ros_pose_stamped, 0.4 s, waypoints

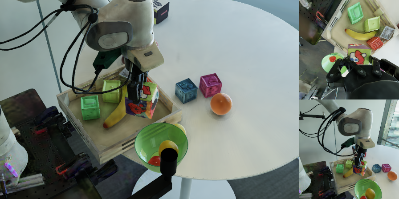R 424 -99 143, 1 -1 -100, 74 67 0, 69. Camera 12 -795 1027, 36 56 -75, 84 -54 0
pose: {position: {x: 0.4242, y: -0.0990, z: 0.1428}, orientation: {x: 0.403, y: 0.915, z: -0.001, w: 0.006}}
gripper: {position: 0.0688}

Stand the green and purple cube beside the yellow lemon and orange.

pose: {position: {x: 0.5181, y: -0.2200, z: 0.1625}, orientation: {x: 0.404, y: 0.915, z: -0.001, w: 0.003}}
gripper: {position: 0.0288}
